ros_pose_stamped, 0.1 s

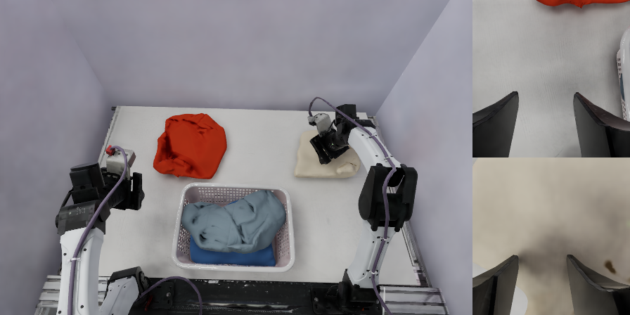R 471 -301 69, 35 16 -92, 60 -80 9, 50. L 246 329 193, 71 -11 -69, -15 -99 1, 57. Camera -89 23 926, 54 1 -84, 3 -100 1
right_pose: {position: {x: 0.4709, y: -0.3013, z: 0.0685}, orientation: {x: -0.927, y: -0.318, z: -0.197, w: 0.019}}
right_gripper: {position: 0.0504}
left_pose: {position: {x: 0.2462, y: 0.3288, z: 0.1930}, orientation: {x: 0.917, y: -0.069, z: 0.391, w: 0.033}}
left_gripper: {position: 0.0572}

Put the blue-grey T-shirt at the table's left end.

right_pose: {position: {x: 0.4546, y: -0.3020, z: 0.1267}, orientation: {x: -0.929, y: -0.310, z: -0.199, w: 0.021}}
right_gripper: {position: 0.0509}
left_pose: {position: {x: 0.2308, y: 0.2601, z: 0.2009}, orientation: {x: 0.922, y: -0.138, z: 0.346, w: 0.101}}
left_gripper: {position: 0.0574}
